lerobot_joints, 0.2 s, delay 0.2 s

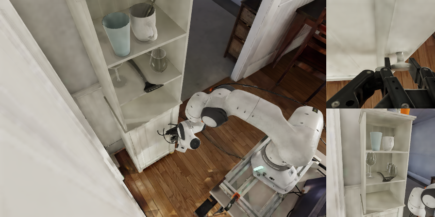R joints 16 87 0 -84 -147 149 -6, 524 121 -10, 60 -11 -80, -18 -98 0, 33. Camera 79 605 1396, 41 -34 -85, -63 -77 0
{"j1.pos": 16.3, "j2.pos": 87.0, "j3.pos": -0.4, "j4.pos": -84.4, "j5.pos": -147.1, "j6.pos": 149.1, "j7.pos": -6.5, "grip.pos": 37}

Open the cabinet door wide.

{"j1.pos": 20.9, "j2.pos": 84.9, "j3.pos": 4.1, "j4.pos": -95.0, "j5.pos": -133.0, "j6.pos": 138.1, "j7.pos": -3.6, "grip.pos": 1}
